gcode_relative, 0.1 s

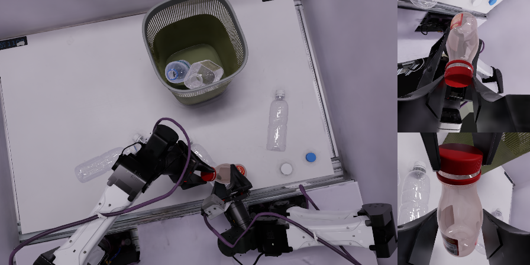R 170 -140 177, 94 24 -24, 34 -72 61, 57. L 182 -83 234, -19 -66 -73, 65 -64 41, 38. Camera 226 -78 1030, 9 -1 -100, -20 -98 0

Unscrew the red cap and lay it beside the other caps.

T1 G91 G1 X-0.1 Y0.1 Z0.3 A0.0 B0.0 C0.0 S43.2
T2 G91 G1 X0.3 Y1.8 Z1.8 A0.9 B2.5 C2.7 S24.5
